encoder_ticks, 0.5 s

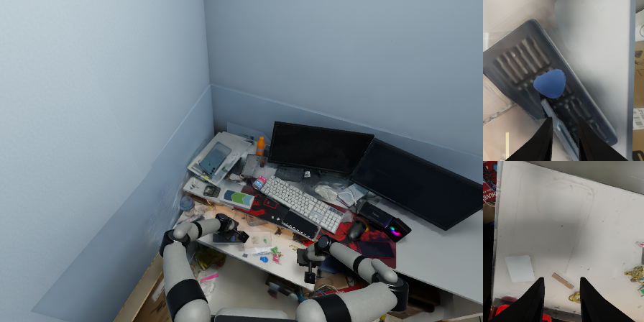R joints -62 63 -87 -96 -60 -39 -34, 326 -269 98, 0 -1 -100, 9 100 -1, 26. L joints -65 21 -93 -69 -2 12 -50, 456 101 61, 0 0 -100, -87 49 0, 19. Camera -56 48 1259, 65 1 -76, 5 -100 3
1342,2763,1054,960,1370,1604,1660,26,1312,2292,988,1269,2028,2181,1484,19

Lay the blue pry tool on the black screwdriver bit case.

1342,2763,1054,960,1370,1604,1660,27,1292,2226,939,1241,1928,2075,1484,19
